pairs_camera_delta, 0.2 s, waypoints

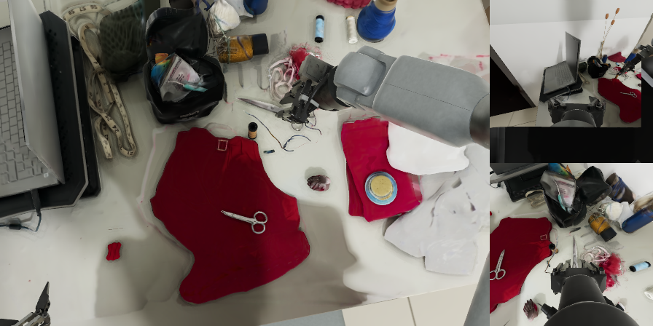R 74 -112 1267, -40 10 91, 33 -91 24, 31. L -365 196 990, 6 -62 78, 100 8 -1, 89. Camera 1215, 0 -26 -97

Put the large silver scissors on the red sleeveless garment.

R: position x=-3 y=+1 z=+5 rotation rx=+0.2 ry=-0.1 rz=-0.1 grip=-1
